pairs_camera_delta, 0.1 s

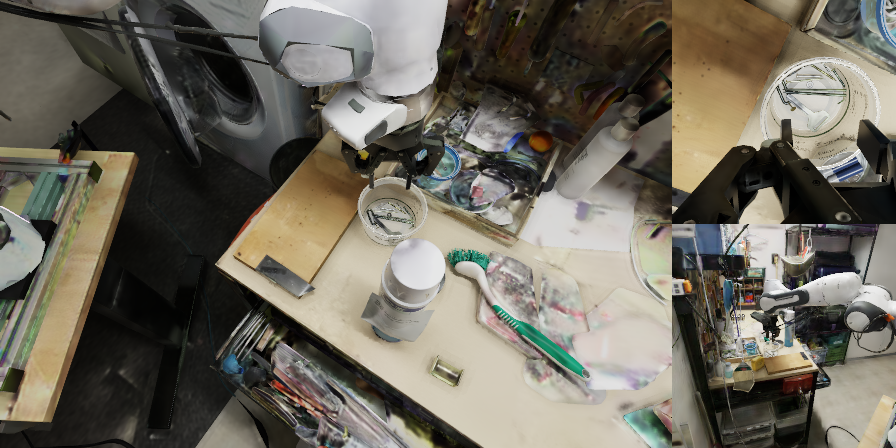R 84 -67 626, 8 47 88, 99 5 -12, 53. Camera 651, 0 -45 -89

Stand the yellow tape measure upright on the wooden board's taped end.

position x=-14 y=-32 z=+15 rotation rx=+8.6 ry=-4.9 rz=-3.8 grip=+8
